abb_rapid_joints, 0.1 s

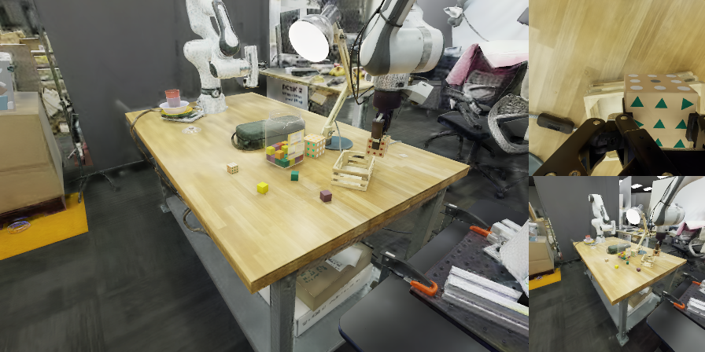R joints -5 16 -16 -139 12 156 -52, 455 -188 134, 1 -1 -100, -33 94 -1, 45. Camera 17 560 470, 71 -51 -49, -59 -80 -3
MoveAbsJ [-5.1,16.4,-15.9,-139.4,11.8,155.6,-51.6], vmax, fine, tool0;
g_MoveTo 44.9;

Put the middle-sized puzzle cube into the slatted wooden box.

MoveAbsJ [-4.3,20.2,-13.1,-134.2,11.5,154.2,-53.3], vmax, fine, tool0;
g_MoveTo 4.5;
